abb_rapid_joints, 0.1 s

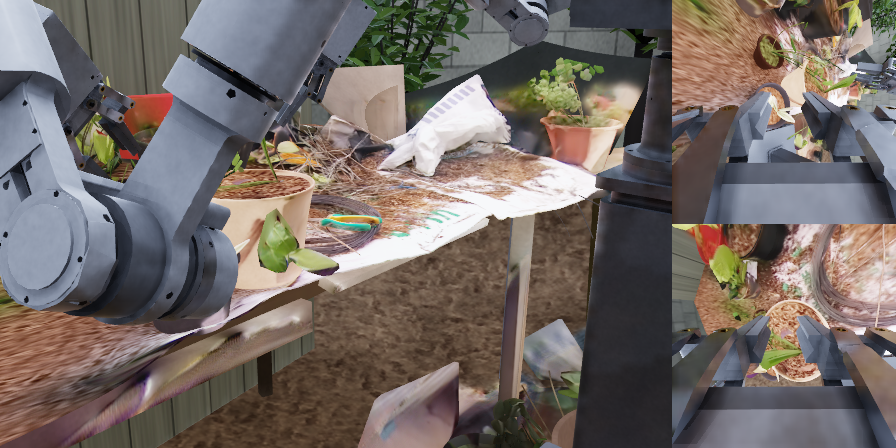R joints 164 -98 -119 -67 32 91 86, 504 112 244, 38 43 -82, -32 -77 -55, 31. L joints 81 66 -117 -117 -70 96 -31, 411 436 231, 36 -65 -67, -7 -73 68, 36. Camera -296 836 399, 65 -70 -30, -73 -68 0
T_ROB_R: MoveAbsJ [163.5,-97.8,-118.5,-67.3,32.2,91.4,86.3], vmax, fine, tool0;
T_ROB_R: g_MoveTo 30.7;
T_ROB_L: MoveAbsJ [80.5,66.1,-117.3,-116.7,-70.0,96.4,-31.3], vmax, fine, tool0;
T_ROB_L: g_MoveTo 35.9;

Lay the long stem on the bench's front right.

T_ROB_R: MoveAbsJ [163.1,-97.3,-118.7,-65.9,32.6,90.8,84.4], vmax, fine, tool0;
T_ROB_R: g_MoveTo 32.6;
T_ROB_L: MoveAbsJ [80.6,66.0,-117.4,-116.3,-70.1,96.5,-31.0], vmax, fine, tool0;
T_ROB_L: g_MoveTo 37.6;
